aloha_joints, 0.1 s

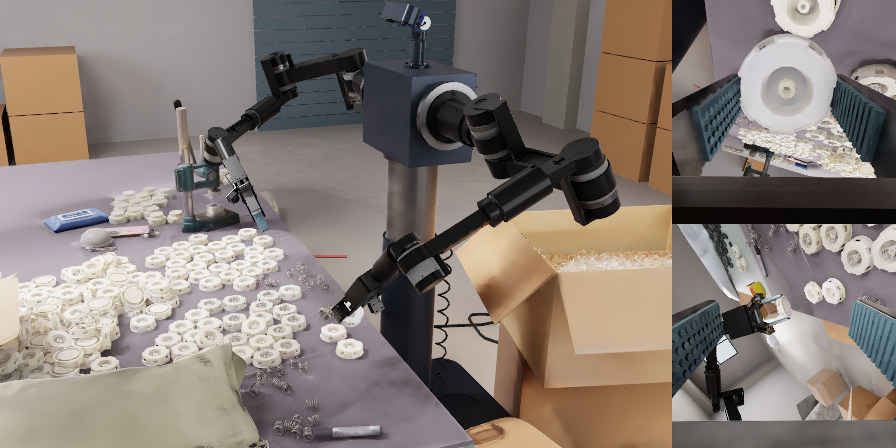R joints -18 55 -72 145 56 26, 436 15 241, -11 88 -45, -37 -46 -80, 79. L joints 29 -9 -104 42 -63 85, 318 342 116, 5 -69 -72, 92 32 -24, 58. Camera 868 1736 873, -33 -88 -34, -94 35 0
[0.514, -0.163, -1.810, 0.738, -1.104, 1.484, 0.68, -0.314, 0.968, -1.255, 2.539, 0.977, 0.456, 0.94]

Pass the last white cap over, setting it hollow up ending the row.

[0.468, -0.164, -1.837, 0.859, -1.104, 1.387, 0.55, -0.302, 0.962, -1.233, 2.540, 1.007, 0.453, 0.98]
